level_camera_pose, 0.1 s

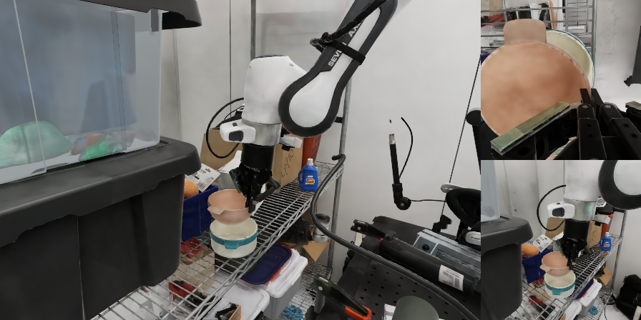R 25 319 629, -10 99 6, 81 12 -58, 5. Camera 453, 0 30 95, 100 0 0
R506580407490599506581512442005

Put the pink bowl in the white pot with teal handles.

R507580407492600505581509442000
